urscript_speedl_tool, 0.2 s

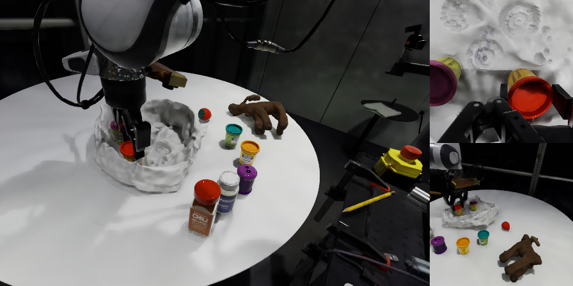R -141 312 375, 3 100 -1, 66 -3 -75, 50. Camera 366, 8 58 81, 99 -14 0

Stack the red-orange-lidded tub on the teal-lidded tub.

speedl(in_tool([-0.001, 0.003, 0.001, 0.00, 0.00, 0.00]), a=5)
rq_move(224)
